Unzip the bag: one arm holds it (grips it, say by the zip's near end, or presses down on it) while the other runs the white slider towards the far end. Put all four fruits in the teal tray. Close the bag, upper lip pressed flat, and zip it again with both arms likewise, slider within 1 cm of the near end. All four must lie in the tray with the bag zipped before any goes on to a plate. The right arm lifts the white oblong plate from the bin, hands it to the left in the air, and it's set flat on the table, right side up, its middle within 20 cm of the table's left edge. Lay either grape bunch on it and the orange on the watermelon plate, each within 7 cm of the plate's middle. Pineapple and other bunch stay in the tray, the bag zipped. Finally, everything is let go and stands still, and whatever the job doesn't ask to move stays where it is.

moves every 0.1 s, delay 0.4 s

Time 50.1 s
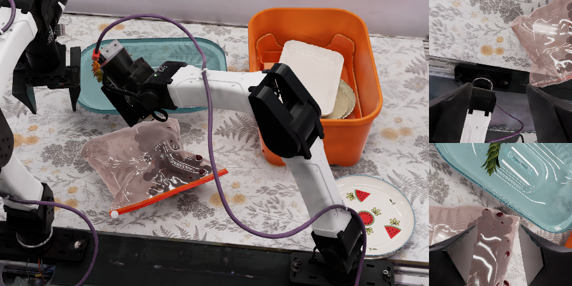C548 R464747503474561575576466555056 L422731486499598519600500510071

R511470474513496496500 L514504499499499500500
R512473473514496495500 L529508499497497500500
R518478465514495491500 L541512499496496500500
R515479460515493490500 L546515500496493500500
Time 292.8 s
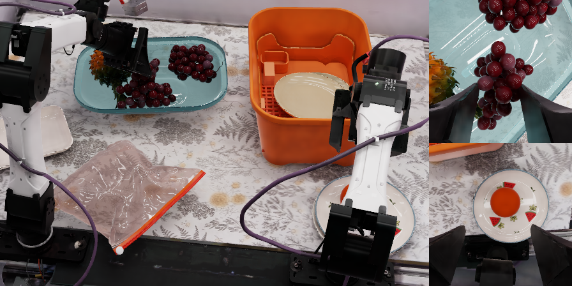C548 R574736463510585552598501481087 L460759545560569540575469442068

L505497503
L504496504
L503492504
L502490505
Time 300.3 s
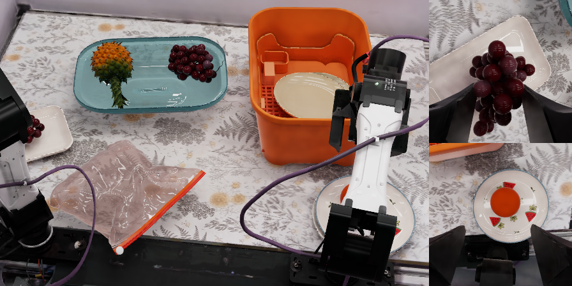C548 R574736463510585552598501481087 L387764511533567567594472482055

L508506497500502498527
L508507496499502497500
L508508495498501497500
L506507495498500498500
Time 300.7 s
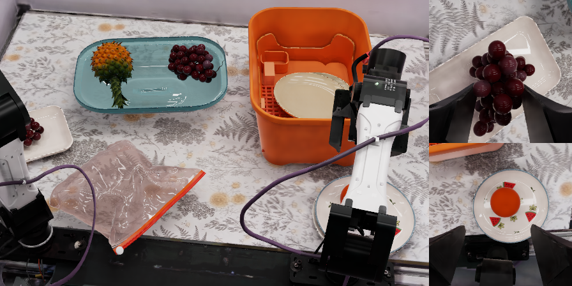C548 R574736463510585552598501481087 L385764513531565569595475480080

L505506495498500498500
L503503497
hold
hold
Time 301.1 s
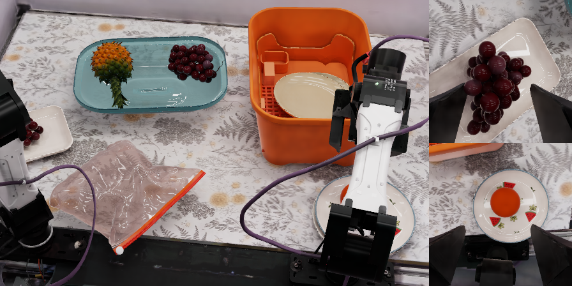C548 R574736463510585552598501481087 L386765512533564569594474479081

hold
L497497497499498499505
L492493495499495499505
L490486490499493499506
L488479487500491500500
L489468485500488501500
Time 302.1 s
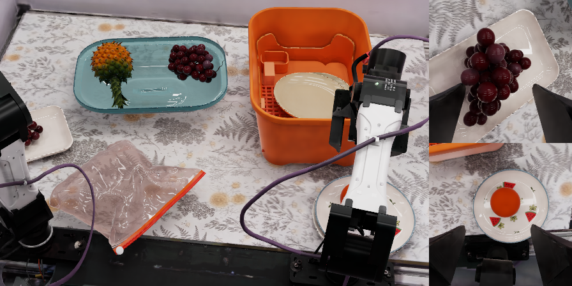C548 R574736463510585552598501481087 L385764508530565570595472485087

L510438486493499519500
L515438486490501520500
L515440483489500521500
L506461484490497515500
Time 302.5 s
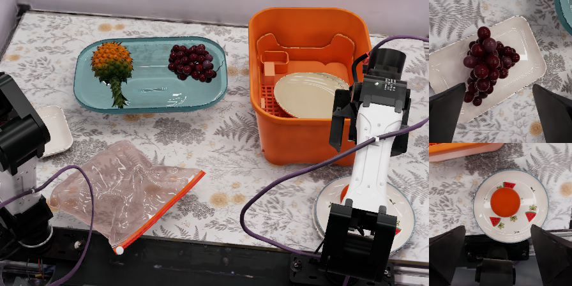C548 R574736463510585552598501481087 L385750505522565573597478491087

L499481484491494510500
L492497486493493505500
L491499490495493504500
L491495495498494504500
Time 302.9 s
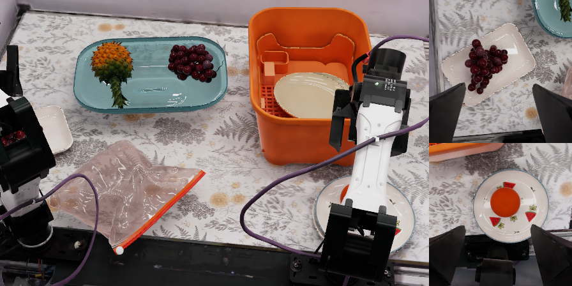C548 R574736463510585552598501481087 L393730504516570569598495482087

L491494497499495504500
L492492499500496504500
L493492500501497503500
L497495501
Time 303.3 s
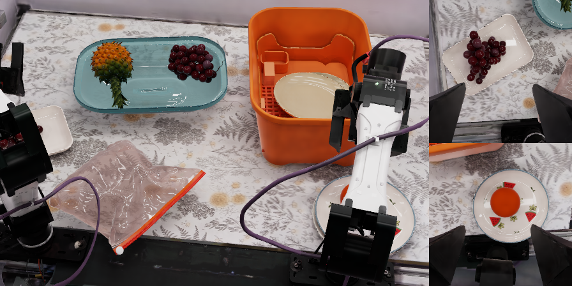C548 R574736463510585552598501481087 L393731501513575565599495485087

L499498500
hold
hold
hold
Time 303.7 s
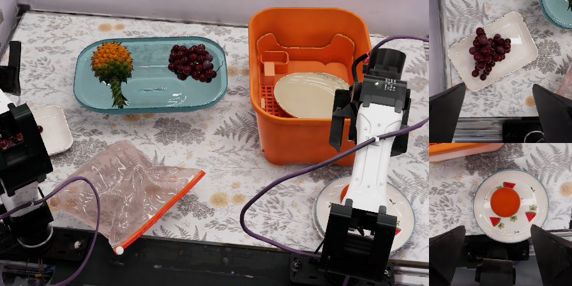C548 R574736463510585552598501481087 L391729501508576565599499489087

hold
hold
hold
hold
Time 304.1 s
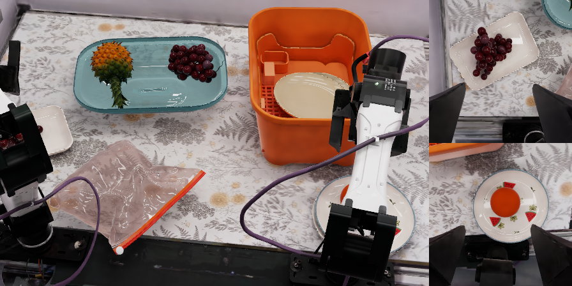C548 R574736463510585552598501481087 L391729500508576565599499489087

hold
hold
hold
hold
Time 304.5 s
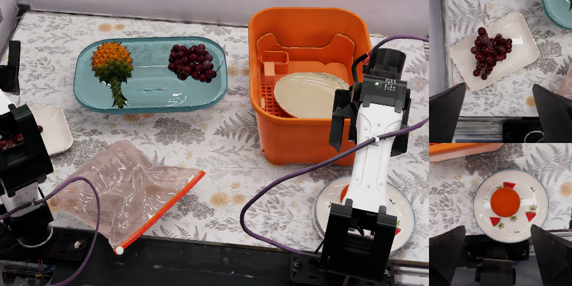C548 R574736463510585552598501481087 L391729500508575565599499489087

hold
hold
hold
hold
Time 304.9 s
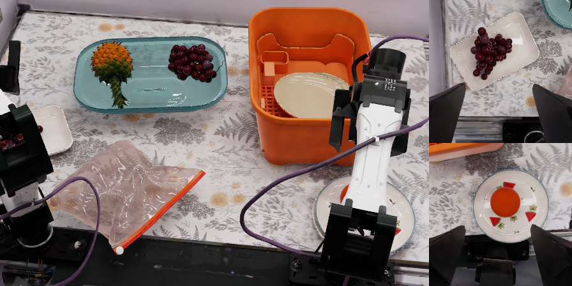C548 R574736463510585552598501481087 L391729500508575565599499489087

done
